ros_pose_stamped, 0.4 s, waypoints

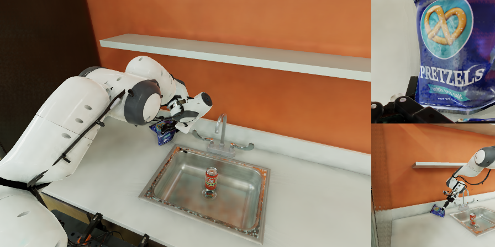R 736 63 49, 13 63 -77, 83 -50 -27, 88. Camera -71 -377 731, 76 32 -56, 39 -92 0
pose: {position: {x: 0.7357, y: 0.0630, z: 0.0485}, orientation: {x: -0.838, y: -0.426, z: -0.211, w: 0.266}}
gripper: {position: 0.0876}

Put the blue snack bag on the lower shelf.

pose: {position: {x: 0.7502, y: 0.0739, z: 0.0354}, orientation: {x: -0.841, y: -0.415, z: -0.228, w: 0.263}}
gripper: {position: 0.0873}
